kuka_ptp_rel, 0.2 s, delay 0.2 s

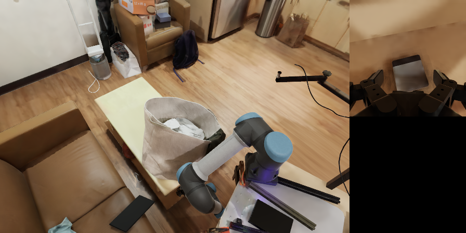R joints -323 -219 -74 22 54 91, 383 -59 -609, 34 -47 -81, -81 -59 0, 84. Camera 347 519 1032, 11 -61 -79, -98 -18 0

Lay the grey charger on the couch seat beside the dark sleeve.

GRIP(80.6)
